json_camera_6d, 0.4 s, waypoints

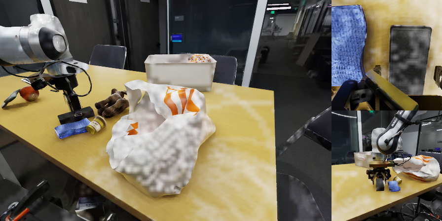R -362 15 665, 5 89 45, -63 -32 71, 75. Camera 333, -1 -89 -46
{"arm": {"position": [-0.362, 0.015, 0.665], "rotation": [-0.776, 0.314, -0.548, -0.629, -0.320, 0.708], "gripper": 0.075}}

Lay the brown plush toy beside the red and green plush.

{"arm": {"position": [-0.345, -0.062, 0.633], "rotation": [-0.954, 0.137, -0.267, -0.300, -0.431, 0.851], "gripper": 0.075}}
